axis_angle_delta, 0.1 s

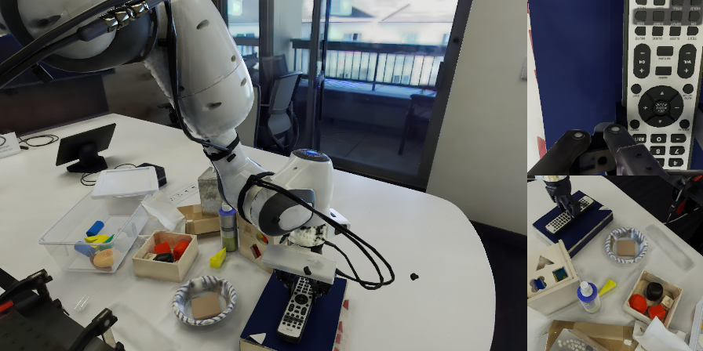R 520 -336 71, -1 0 -100, -14 99 0, 49. Camera -1 -543 642, 78 45 -44, 50 -87 -1

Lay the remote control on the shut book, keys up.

rotation: 0.65 -0.69 -0.32 0.1; gripper: 1.5
